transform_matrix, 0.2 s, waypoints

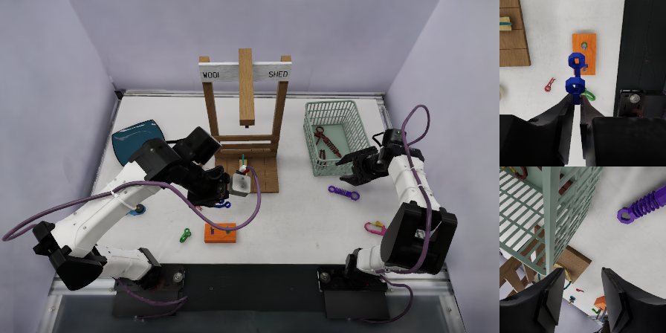R 311 -296 132, 42 25 -87, -82 -30 -49, 39. L 146 104 248, 0 -47 -88, -100 -1 0, 6. Camera -165 14 956, 51 -1 -86, 0 -100 1
right matrix: 0.381 -0.822 0.424 0.311 -0.921 -0.297 0.252 -0.296 -0.082 -0.486 -0.870 0.132; gripper: 0.039
left matrix: 0.009 -1.000 0.003 0.146 -0.880 -0.009 -0.475 0.104 0.475 0.002 -0.880 0.248; gripper: 0.006

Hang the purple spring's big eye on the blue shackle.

right matrix: 0.048 -0.984 0.174 0.289 -0.989 -0.023 0.143 -0.305 -0.137 -0.179 -0.974 0.095; gripper: 0.040
left matrix: 0.008 -1.000 0.003 0.146 -0.880 -0.009 -0.475 0.104 0.475 0.001 -0.880 0.248; gripper: 0.000
